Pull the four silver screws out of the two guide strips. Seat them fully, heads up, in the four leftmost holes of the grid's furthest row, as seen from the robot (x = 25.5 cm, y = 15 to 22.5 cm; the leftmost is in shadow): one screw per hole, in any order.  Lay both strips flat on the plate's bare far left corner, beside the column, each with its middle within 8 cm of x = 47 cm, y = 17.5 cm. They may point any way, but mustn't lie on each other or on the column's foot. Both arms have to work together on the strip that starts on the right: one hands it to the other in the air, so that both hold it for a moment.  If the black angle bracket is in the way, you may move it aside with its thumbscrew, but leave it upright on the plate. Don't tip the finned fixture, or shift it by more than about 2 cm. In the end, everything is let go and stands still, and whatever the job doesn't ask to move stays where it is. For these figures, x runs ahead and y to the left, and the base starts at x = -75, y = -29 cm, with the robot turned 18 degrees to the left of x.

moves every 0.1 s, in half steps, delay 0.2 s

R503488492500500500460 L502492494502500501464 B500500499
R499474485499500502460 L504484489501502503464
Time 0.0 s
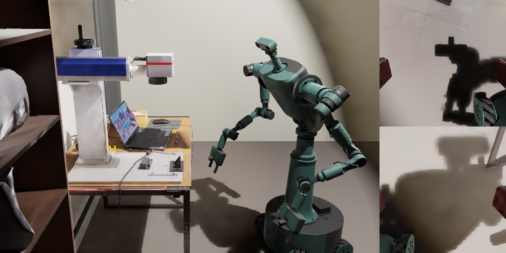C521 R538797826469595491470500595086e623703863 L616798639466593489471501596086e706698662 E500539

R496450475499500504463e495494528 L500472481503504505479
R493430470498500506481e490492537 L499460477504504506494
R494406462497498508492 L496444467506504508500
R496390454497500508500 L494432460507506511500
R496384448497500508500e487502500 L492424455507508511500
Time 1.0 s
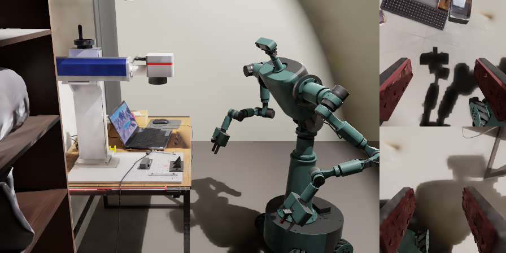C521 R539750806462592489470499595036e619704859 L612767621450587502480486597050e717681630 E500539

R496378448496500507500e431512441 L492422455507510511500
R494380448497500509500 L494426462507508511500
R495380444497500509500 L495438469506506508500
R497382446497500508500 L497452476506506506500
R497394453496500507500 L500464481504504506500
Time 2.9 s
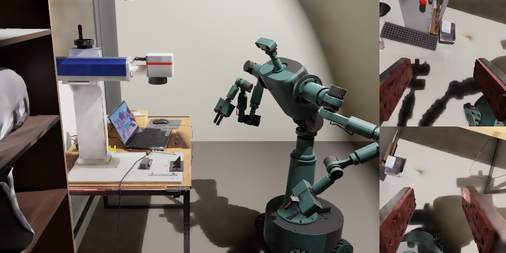C521 R539697782453587484469500595036e589701819 L609741606439578515491475597050e716649600 E500539

L475472494497508491500e460474461
L465464497496512488500e446466453
L457458503495512484500e431462448
L449450513494514481500e415458444
L445444526491518482500e405456449
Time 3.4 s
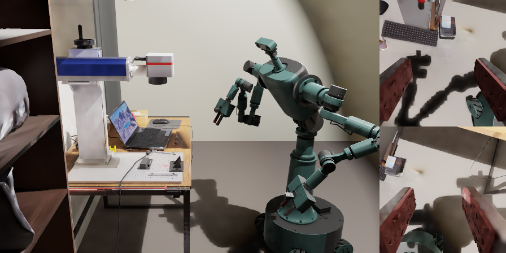C521 R539697782453587484469500595036e588701819 L602733604450585516496479598050e705642591 E500539

L439438543491518482500e393456454
L444438561491518482500e384458461
L448438575489522484500e377462472
L456440589489522484500e371466482
L466440596488520485500e373470496
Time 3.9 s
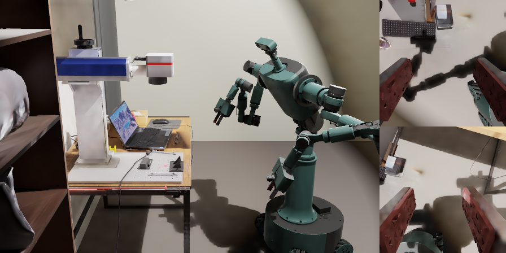C521 R539697782453587484469500595036e588701819 L588717617468594515509487599050e677631581 E500539

L478444604490520486500e374476506
L489450604489522488500e379480515
L499456599491520491500e389486524
L508460591490518492500e400490528
L513464582491518495500e412494532
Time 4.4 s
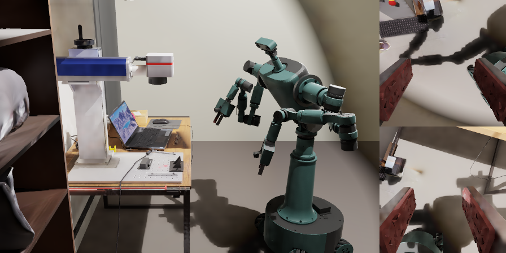C521 R539697782453587484469500595036e589701819 L582701643482598510525495597050e646625582 E500539

L515470570493516496500e427498530
L516478554495512496500e441500527
L514484540496508499500e460500520
L506490525e475500513
L503498511e492500506
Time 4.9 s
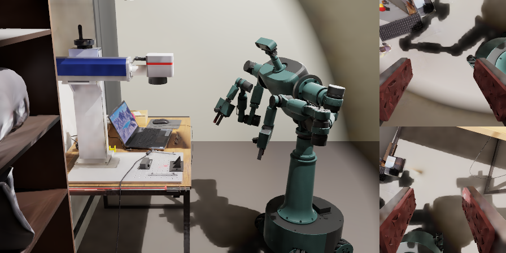C521 R539696782453587484469500595036e589701819 L586694659486599505537501593050e628623589 E500539

L501502504
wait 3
B504503497
B508506494
B511509491
B514511491
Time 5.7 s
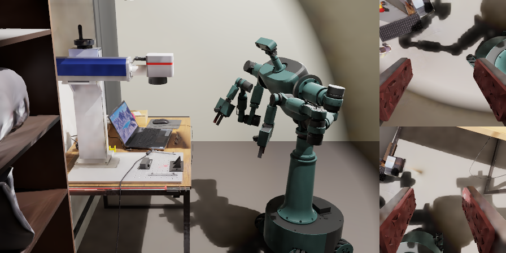C521 R539697782453587484469500595036e588701819 L586693660486599505538501593050e624623589 E500539

B515512490
B515512489
B515512489
B515512490
B515512490
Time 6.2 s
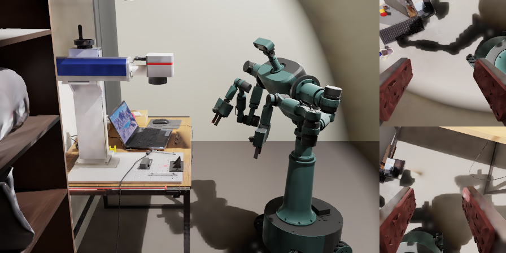C521 R536697781453587486472500596036e586701816 L580693658486599505540501592050e617623586 E500539

B515511490
B515511489
B515511489
B515512490
B515512490
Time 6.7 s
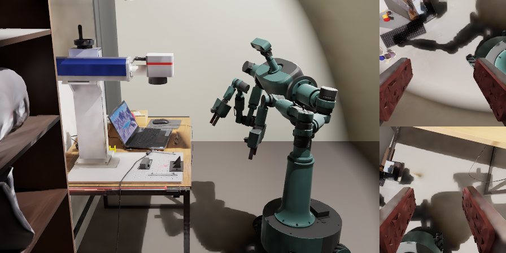C521 R533697780452587487474500597036e584701814 L574693656487599506542501591050e609623583 E500539

B515512490
B515512490
B515512489
B515512489
B515512489
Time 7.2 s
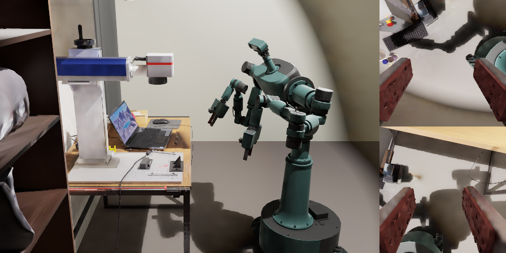C521 R529697779452587488477500597036e582701811 L567693653487599506545501589050e600623580 E500539

B515512490
B515512490
B515511490
B515511490
B515511489
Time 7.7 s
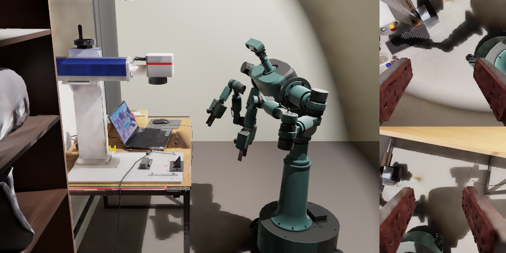C521 R526697778452587489479500598036e580701809 L561693651487599506547501588050e592623577 E500539

B515512489
B515512489
B515512490
B515512490
B515512490
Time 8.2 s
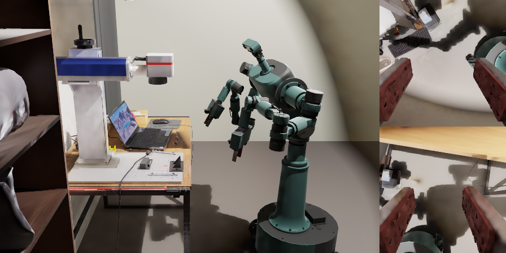C521 R523697777452587491482500598036e577701807 L554693650487599507549501587050e583623575 E500539

B515512490
B515512489
B515512489
B515512490
B515512490
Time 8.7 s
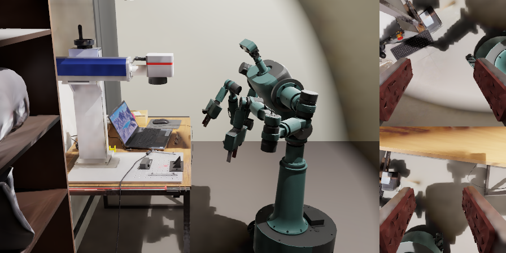C521 R520697776451587492484500599036e575701804 L548693648487599507552501586050e575623572 E500539

B515512490
B515512490
B515511489
B515511489
B515512490
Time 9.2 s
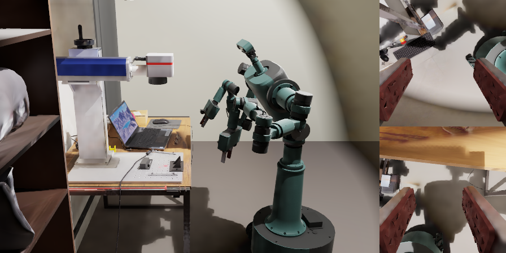C521 R517697775451587493487500599036e572701802 L541693646487599507554501584050e566623570 E500539

B514512490
B514512490
B515512490
B515512489
B515512489
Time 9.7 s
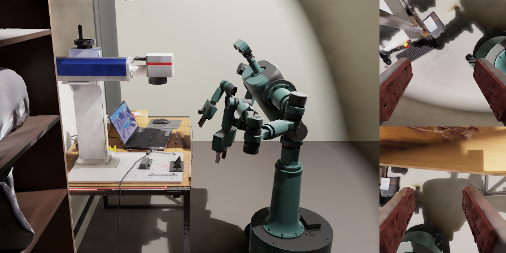C521 R513697774451587494489500599036e570701800 L535693645488599508556501583050e558623568 E500539

B515512489
B515512490
B515512490
B515512490
B515512490
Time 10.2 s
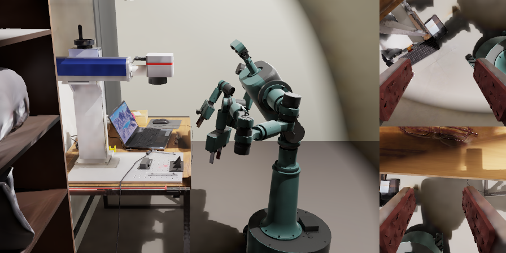C521 R510697774451587496492500600036e567701798 L528693644488599508558501581050e549623566 E500539

B515512489
B515512489
B515512489
B515512490
B515512490
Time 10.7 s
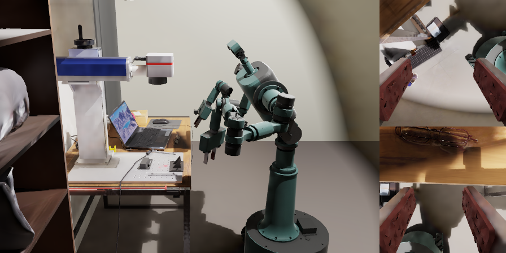C521 R507697773451587497495500600036e564701796 L521693643488599508560501580050e540623565 E500539

B514512490
B514512490
B514511489
B515511489
B515512490
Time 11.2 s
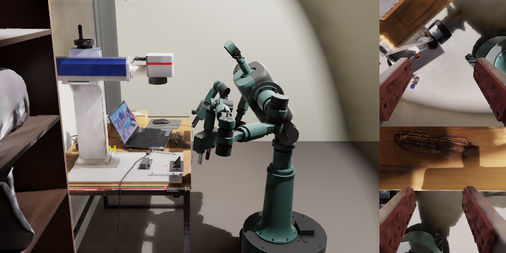C521 R504697772451587498497500600036e562701793 L514693642488599509562501578050e531623563 E500539

B515512490
B515512490
B515512490
B515512489
B515512489
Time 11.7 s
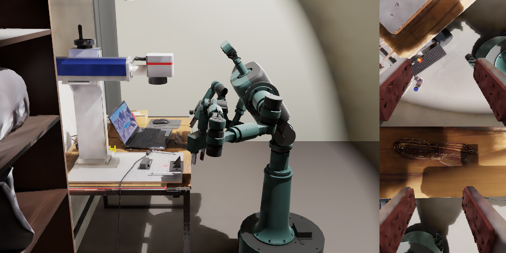C521 R500697772451587500500500600036e559701792 L508693642488599509564501577050e523623562 E500539

B515512489
B515512490
B515512490
B515512490
B515512490
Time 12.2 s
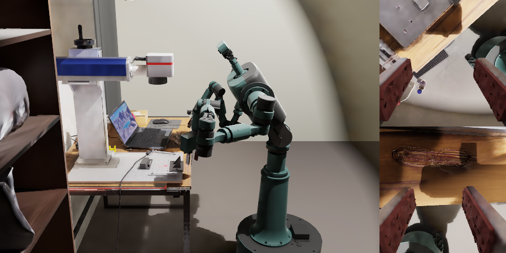C521 R497697772451587501503500600036e556701790 L501693641489599509566501575050e514623562 E500539

B514512489
B514512489
B514512490
B515512490
B515512490
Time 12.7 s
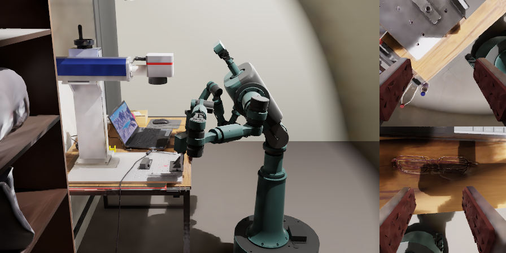C521 R494697772451587502505500600036e553701788 L494693641489599509568501573050e505623561 E500539

B515512490
B515512489
B515512489
B515512489
B515512490
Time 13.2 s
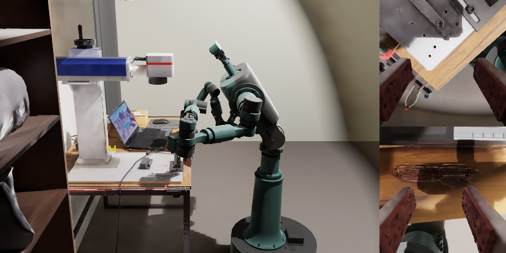C521 R490697772451587504508500600036e550701786 L487693641489599510570501571050e496623561 E500539

B514512490
B514512490
B514512490
B515512489
B515512489
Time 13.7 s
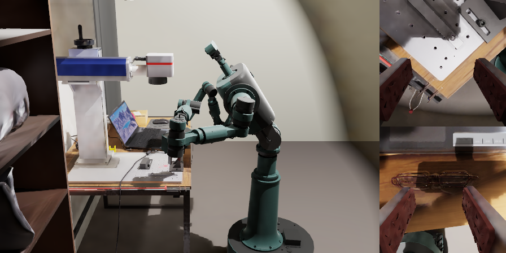C521 R487697771451587505510500599036e547701785 L481693641489599510572501569050e487623560 E500539

B515512490
B515512490
B514512490
B514512490
B514512489
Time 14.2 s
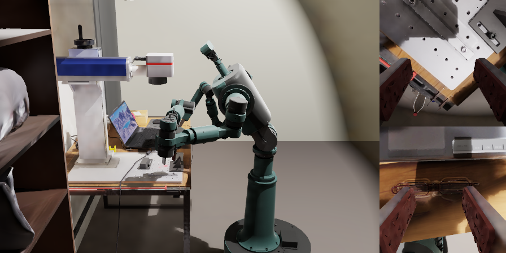C521 R484697771451587506513500599036e544701783 L474693641490599510574501568050e478623561 E500539

B515512490
B515512490
B515512489
B511510492
B507506495
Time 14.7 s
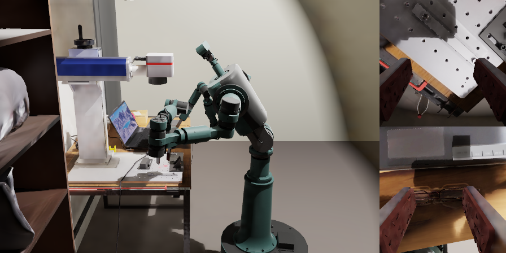C521 R480697772451587507516500599036e542701782 L467693641490599511576501566050e470623561 E500539

hold
hold
hold
hold
hold
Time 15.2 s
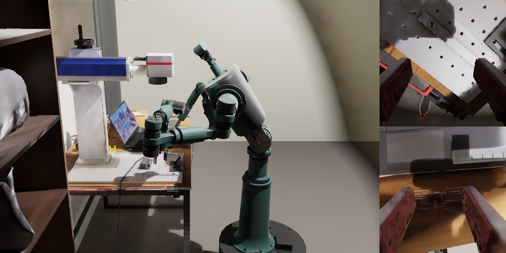C521 R479697772451587508517500599036e540701781 L465693642490599511576501565050e467623561 E503544

E586628
E586628
E540582
E507522
hold
hold
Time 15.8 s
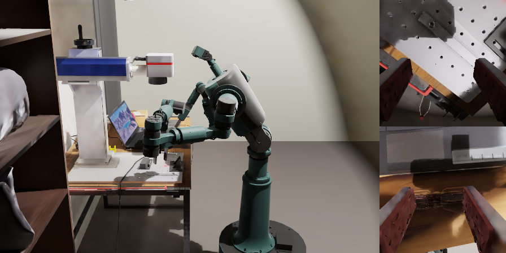C521 R479697772451587508517500599036e540701781 L465693642490599511576501565050e466623562 E517564

L493504511498508498500
L486506521496516498500
L468510547494532497500
L452512570490544497500
L444516589488554495500
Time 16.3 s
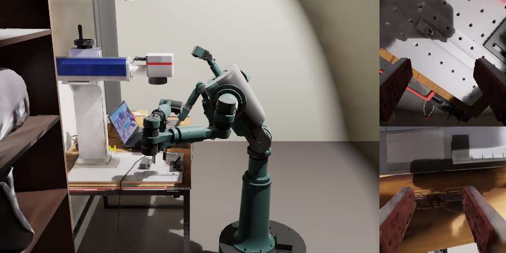C521 R479696772451587508516500599036e540701781 L461695647493599509584501553050e463622570 E517564

L437520603486562495500
L444520589488552497500
L457520573490544497500
L474518550492532497500
L485514535494520498500
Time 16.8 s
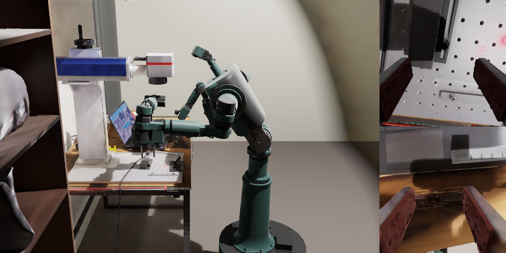C521 R480697772451587508517500599036e541701781 L445699671498600500600502505050e454621596 E517564

L490512521498512498500
L493512513498506500500
L498508506
hold
hold
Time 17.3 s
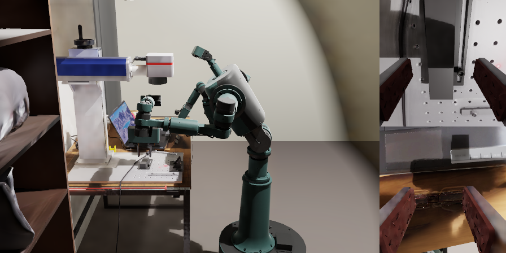C521 R480697772451587508517500599036e541701781 L443702676499600497600500495050e453622606 E517564

hold
L498510496
L495520492
L495530492502498500494
L499536494502498500494
L500530496
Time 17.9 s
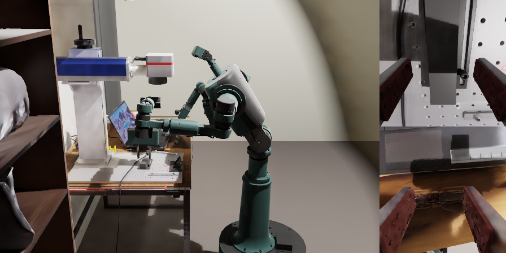C521 R480697772451587508517500599036e541701781 L442706675499600497600501495047e453623606 E517564

L498522500
L498510502500500500460
L500502500500500500460
L500500500500500500471
L500500500500500500472
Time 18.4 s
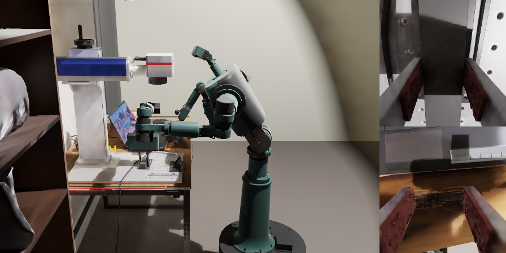C521 R480697772451587508517500599036e541701781 L442711675499600497600501495029e453626605 E517564

L500500500500500500472
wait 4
L502482498500498500490
L504464498500496500490
L506476499500476500490
L510492497500458500490
L512504497500464502490
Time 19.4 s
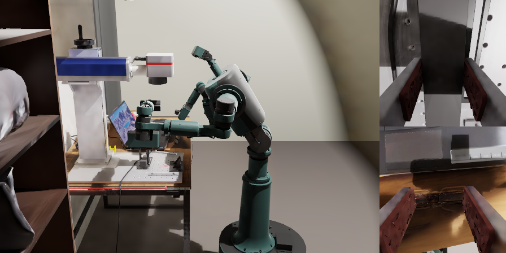C521 R480697772451587508517500599036e541701781 L442707675499600498600501504029e453625605 E517564

L510514497500470502490
L502518496500484500490
L498520498
L498514500
L500510500
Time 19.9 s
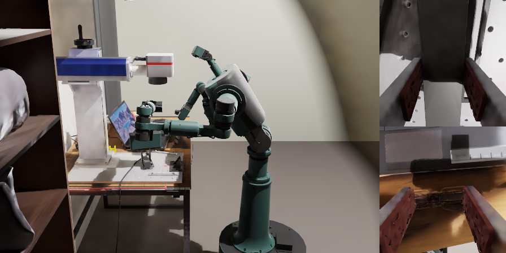C521 R480697772451587508517500599036e541701781 L444710674500600497596501526029e453625604 E517564

L500504500500500500514
L500500500500500500512
L500500500500500500507
hold
hold
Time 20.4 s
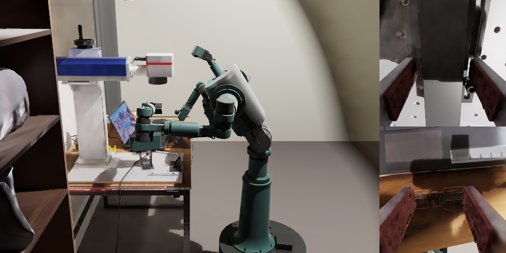C521 R480697772451587508517500599036e541701781 L444711674500600497596501526041e453626604 E517564

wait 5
L502484500
L506468502
L502450502
L498440498500496500500
L503460486500480502481
L508482475500466502481
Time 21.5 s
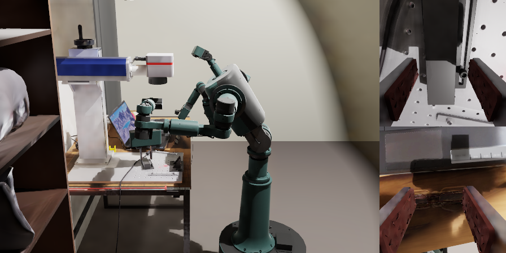C521 R480697772451587508517500599036e541701781 L445702674500600497596501527041e453622602 E517564

L511494461500450500493
L514500451500438502500
L516500447500436502500
L519498445500434502500
L519498445500434502500
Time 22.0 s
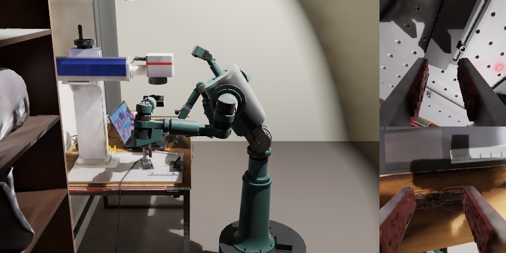C521 R480697772451587508517500599036e541701781 L449700663500600497571502570023e455620593 E517564

L519498445500434502500
L516498451500440502500
L514498455500448502500
L511516469500464502500
L509536483500478500500
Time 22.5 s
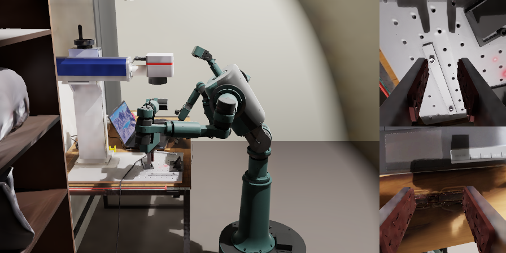C521 R480697772451587508517500599036e541701781 L453699650500600497518503598023e457620581 E517564

L507538493500488500500
L502532498
L498524498
L498516498
L498508500
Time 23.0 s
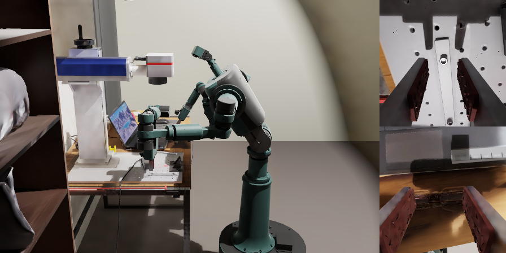C521 R479697772451587508517500599036e541701781 L454707647499600497508503600023e458624577 E517564

hold
hold
hold
L506510502500500500494
L512522505500500500494
L506520502
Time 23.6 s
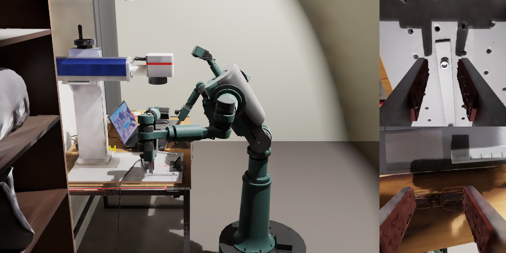C521 R479697772451587508517500599036e541701781 L454709647499600497508503600019e458625577 E517564

L498514500
L498508500500500500483
L500502500500500500483
L500500500500500500493
L500500500500500500493
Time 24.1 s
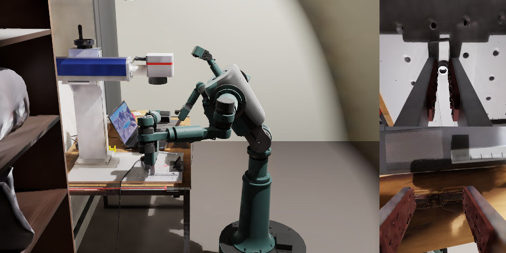C521 R479697772451587508517500599036e541701781 L455712647499600497508503600007e458627577 E517564

L500500500500500500493
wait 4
L500488500
L502476500
L480468496504500502493
L460464493508500505493
L431478486513500511493
L407492484519500516493
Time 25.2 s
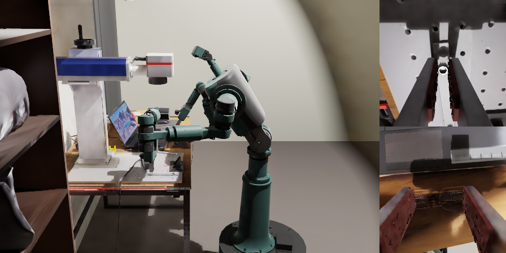C521 R480697772451587508517500599036e541701781 L451706647498600500508501600007e460625574 E517564

L419506481517498513493
L436518477513498511493
L469524481505500506493
L497526488
L505520492
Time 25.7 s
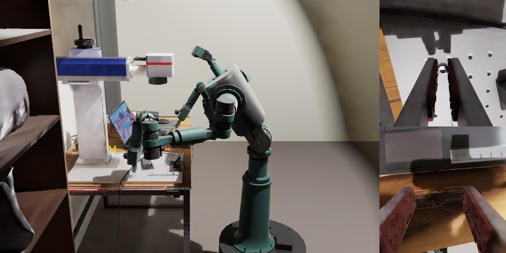C521 R480697772451587508517500599036e541701781 L432708642486598512509489599007e464628564 E517564

L505514492
L504506496
hold
hold
hold
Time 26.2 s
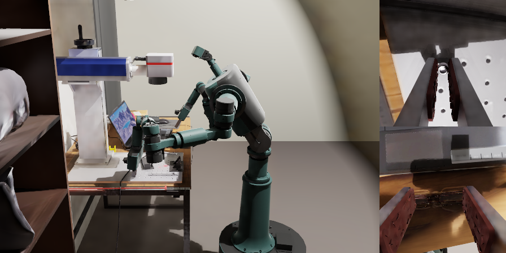C521 R479697772451587508517500599036e541701781 L434711641486598512509489599007e466630563 E517564

L500504498
L500506496
L502508496
L504508496
L504504494
L506502495
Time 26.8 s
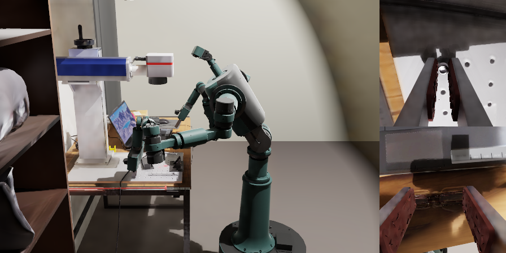C521 R479696772451587508517500599035e541701781 L434712640486598513510489599007e466630562 E517564

L507502493
L507504491
L504502496
hold
L502502498
